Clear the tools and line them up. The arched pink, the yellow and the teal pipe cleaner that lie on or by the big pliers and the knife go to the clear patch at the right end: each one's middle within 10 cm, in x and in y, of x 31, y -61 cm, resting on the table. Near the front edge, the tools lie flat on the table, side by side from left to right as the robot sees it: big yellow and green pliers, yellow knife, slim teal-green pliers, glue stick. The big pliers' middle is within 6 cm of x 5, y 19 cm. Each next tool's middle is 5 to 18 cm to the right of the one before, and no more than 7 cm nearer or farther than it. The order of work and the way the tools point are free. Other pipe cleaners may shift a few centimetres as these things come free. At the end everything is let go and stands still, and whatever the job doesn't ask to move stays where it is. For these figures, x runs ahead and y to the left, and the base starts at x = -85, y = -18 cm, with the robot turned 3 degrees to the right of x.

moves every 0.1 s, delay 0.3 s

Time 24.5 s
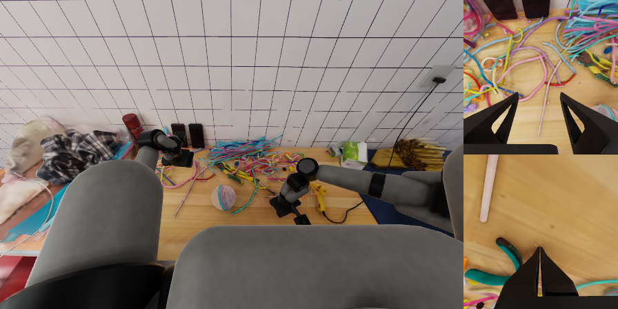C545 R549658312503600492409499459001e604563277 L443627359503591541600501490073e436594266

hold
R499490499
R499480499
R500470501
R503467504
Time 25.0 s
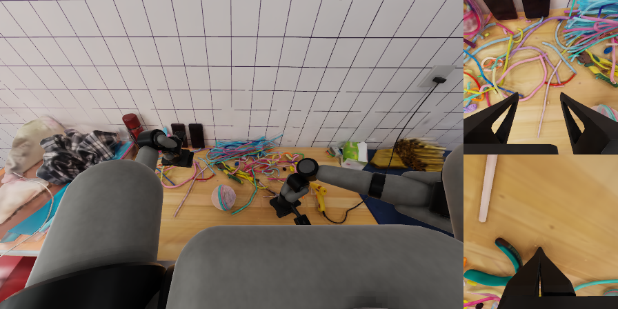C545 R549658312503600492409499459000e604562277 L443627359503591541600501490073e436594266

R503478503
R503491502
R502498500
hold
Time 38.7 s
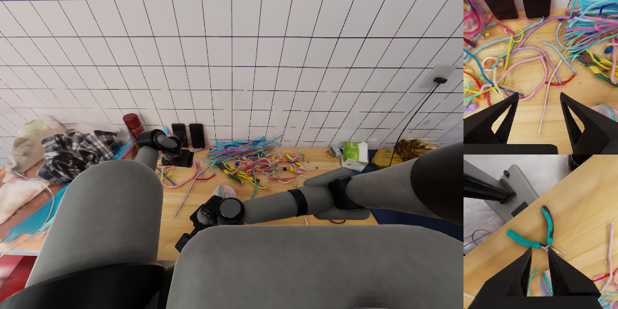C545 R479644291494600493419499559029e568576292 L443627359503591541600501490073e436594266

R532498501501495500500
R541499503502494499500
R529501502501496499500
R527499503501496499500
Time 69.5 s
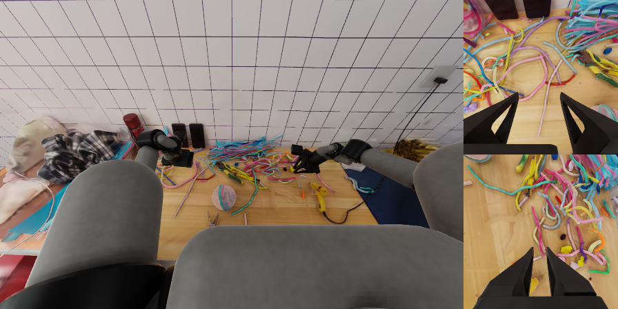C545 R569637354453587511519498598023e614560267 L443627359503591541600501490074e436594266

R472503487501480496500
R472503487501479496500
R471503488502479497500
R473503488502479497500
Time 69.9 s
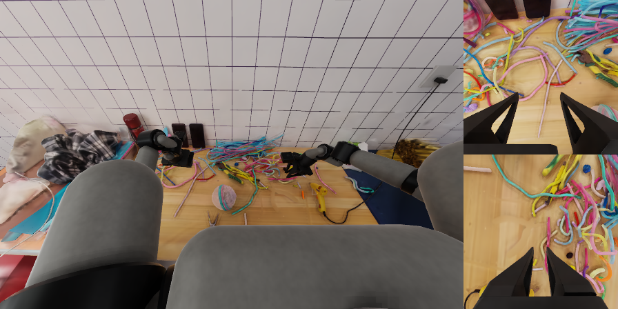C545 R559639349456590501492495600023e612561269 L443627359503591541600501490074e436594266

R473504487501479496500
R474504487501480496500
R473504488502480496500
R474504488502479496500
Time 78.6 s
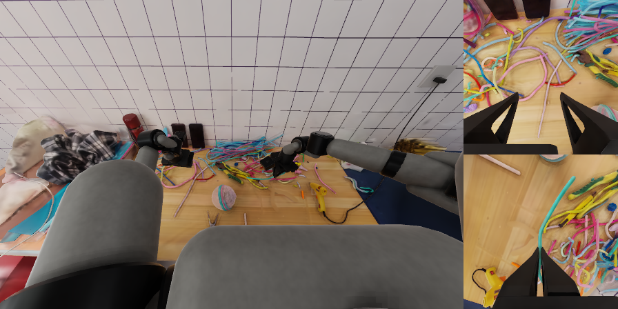C545 R545632344478597490462501592004e607554279 L443627359503591541600501490074e436594266

R523494515502520500497
R524495515502520500497
R525495514502520501497
R526496513502520502497
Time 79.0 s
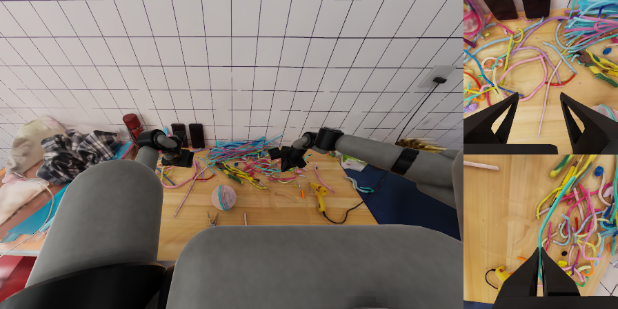C545 R555630350476597497489501599004e609553277 L443627359503591541600501490074e436594266

R528498512502520501497
R528499512502520501497
R528500512502520501497
R530500511502520501497
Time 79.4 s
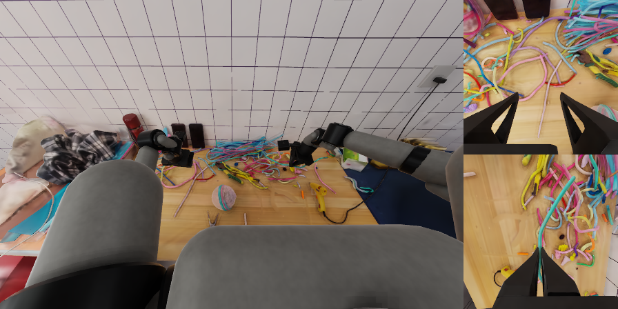C545 R565628355475597505517499599004e611552275 L443627359503591541600501490074e436594266

R530501510502520501497
R531502510501520500497
R531502510501520500497
R529501511502520501497
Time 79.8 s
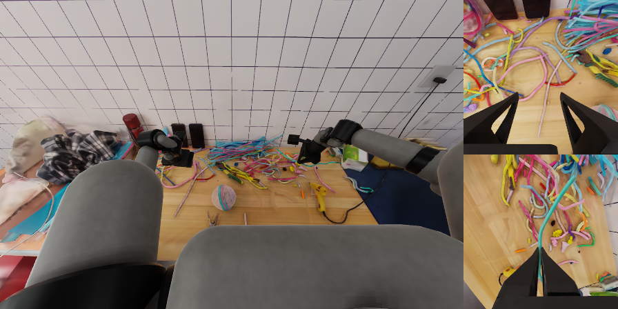C545 R575627359476596514543498590004e612553273 L443627359503591541600501490074e436594266

R527501510502520502497
R528503509501520501497
R528503509501520501497
R527502510502520501497
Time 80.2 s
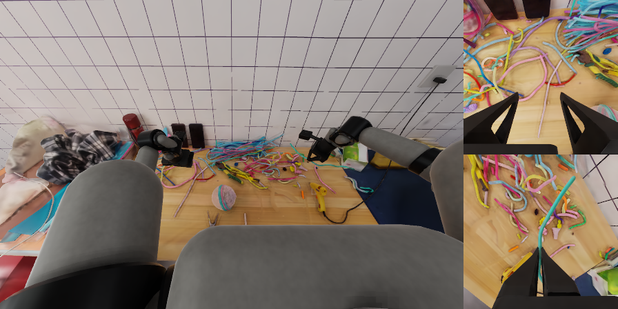C545 R587627363480595522567497574004e612556273 L443627359503591541600501490074e436594266

R527502510502520501497
R527504509502520501497
R524505508502520502497
R522507507501520502497
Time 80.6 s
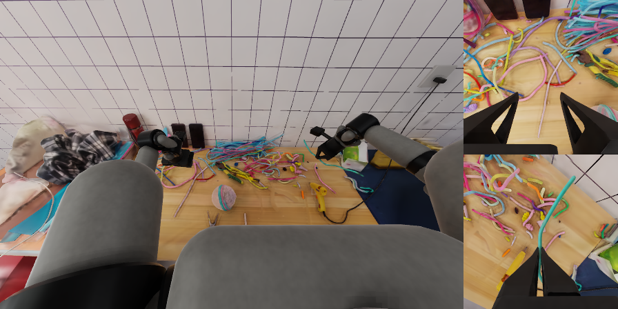C545 R599627367485595528585498553004e610560273 L443627359503591541600501490074e436594266

R521511507501520501497
R520514508501519501497
R517524507501514501497
R515532507500510501497
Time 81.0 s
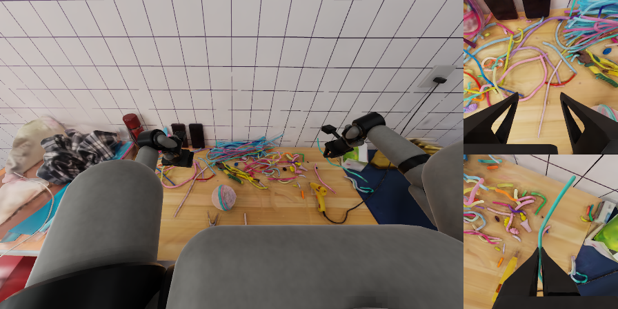C545 R610629370492594533596498527004e607567275 L443627359503591541600501490074e436594266

R516531509501509500497
R511517509501506499497
R506511510502504499497
R506512510503504499497
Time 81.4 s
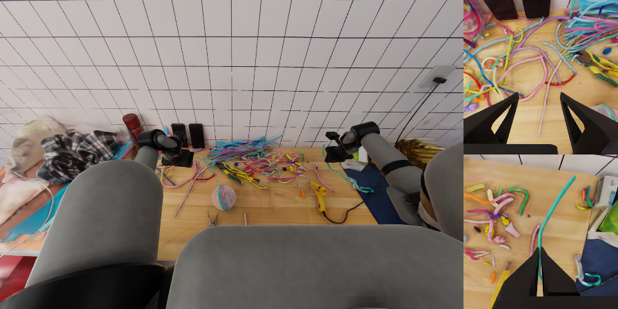C545 R617641371496595532600501508004e600573279 L443627359503591541600501490074e436594266

R506517505502504499497
R506515503501504499497
R504508503
R503503505
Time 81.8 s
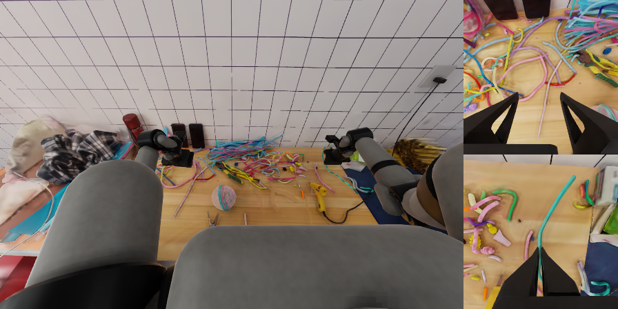C545 R619647374498594534600501502004e596574284 L443627359503591541600501490074e436594266

R504502506
R504505503
R503505502
R502504503
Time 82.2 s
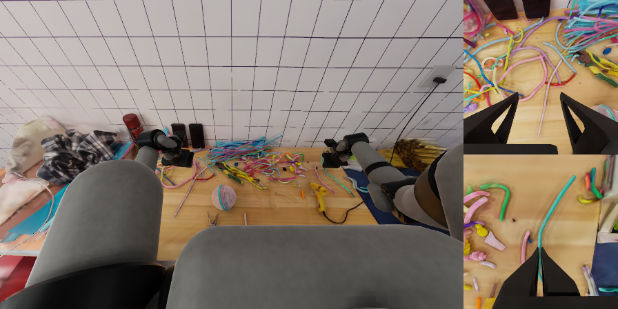C545 R619652374499594534600501499004e593574286 L443627359503591541600501490074e436594266

R501504504
R501504504
R501501503501500500517
R501498503501500500517
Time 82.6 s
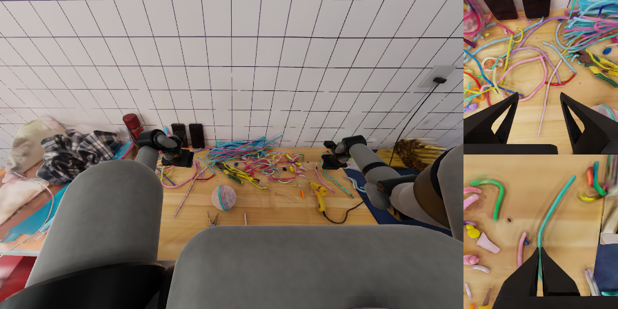C545 R620655374500594533600500499004e592574287 L443627359503591541600501490074e436594266

R501498503501500500514
R501498502
R501498502
R502499502
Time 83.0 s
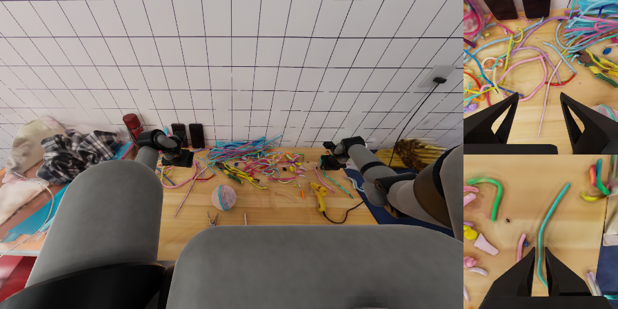C545 R620656374500594533600500499018e591574288 L443627359503591541600501490074e436594266

R502499502
hold
R499498501
hold
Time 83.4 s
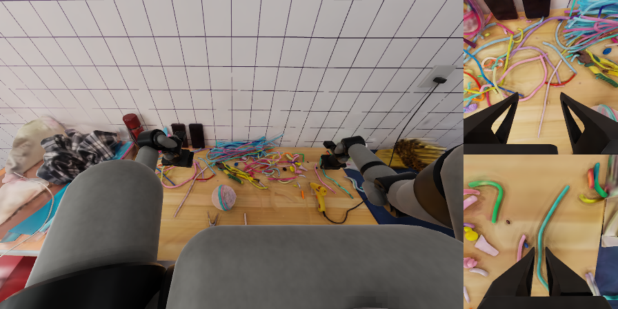C545 R620656374500594534600500499019e591573288 L443627359503591541600501490074e436594266

hold
R502500499
hold
hold
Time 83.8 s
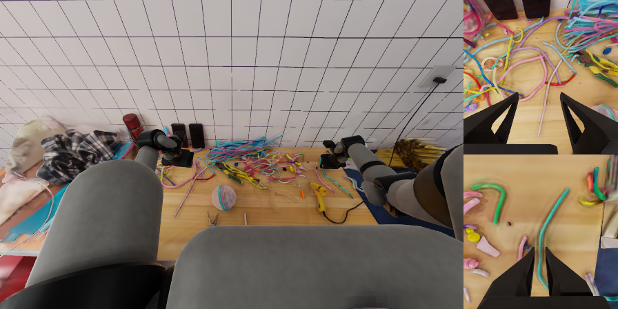C545 R620655375500594535600500500019e591573289 L443627359503591541600501490074e436594266

hold
hold
R498486499502499500500
R497473497503498500500
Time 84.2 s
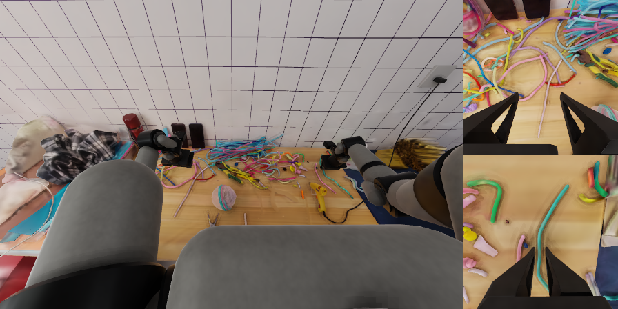C545 R621656374500594534600500499019e591574288 L443627359503591541600501490074e436594266

R496460492504497498500
R494457486504497498500
R483470482503494499500
R476483482502491500500
R474494481501491500500
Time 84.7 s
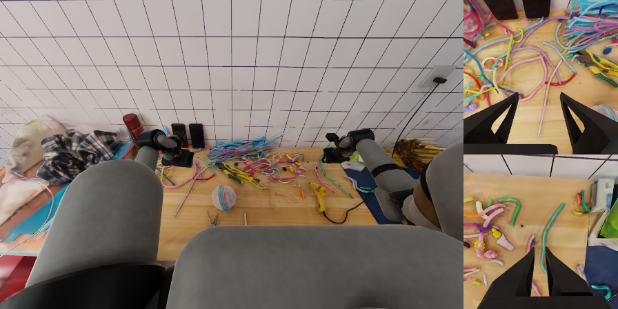C545 R617642376498591541600500503019e597576280 L443627359503591541600501490074e436594266

R472499482500491500500
R470502484500490500500
R466504484500489501500
R464505483501489501500
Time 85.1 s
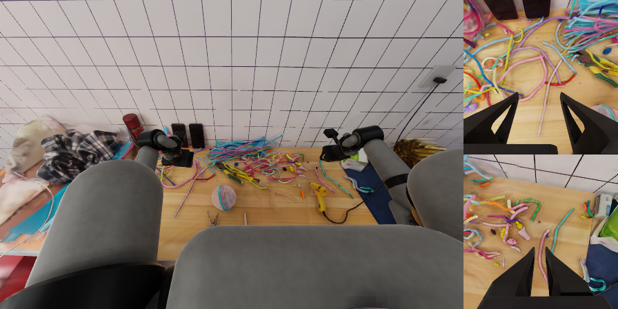C545 R607633370493589545599500515019e602580269 L443627359503591541600501490074e436594266

R462507482500489501500
R461508482500489501500e505500488
R462507484501489501500e505498490
R465505486501489500500
